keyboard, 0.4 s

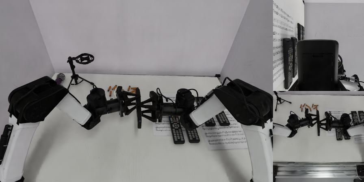R 28 533 501, -100 2 1, -2 -100 1, 49. L 13 534 556, 94 2 34, 1 -100 1, 48. Camera 670, 1 65 76, 100 -2 0

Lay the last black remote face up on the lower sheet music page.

R> a1 f2 x12 L> r1 x7
